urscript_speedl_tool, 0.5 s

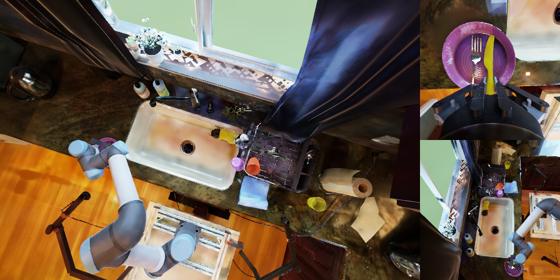R -625 1221 77, -4 99 -12, 94 -1 -34, 16. Camera 1271, 0 99 16, 100 0 0

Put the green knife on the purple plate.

speedl(in_tool([0.002, 0.000, 0.011, 0.00, 0.00, 0.00]), a=5)
rq_move(255)
